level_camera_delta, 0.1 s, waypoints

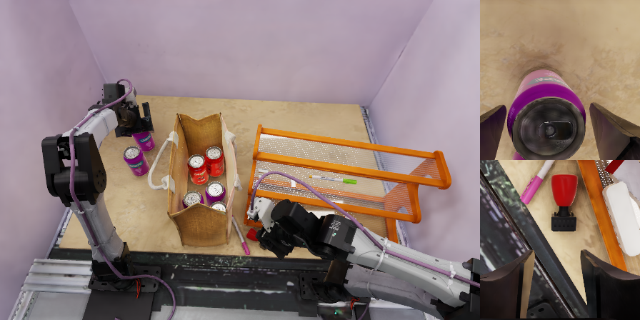R 110 747 227, -48 82 31, 52 -2 85, 45. L -354 768 637, 1 80 60, 98 -13 15, 82. Camera 860, 2 83 55, 100 -2 0

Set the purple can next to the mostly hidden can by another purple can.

R500500500501501501501 L509405463491510501501
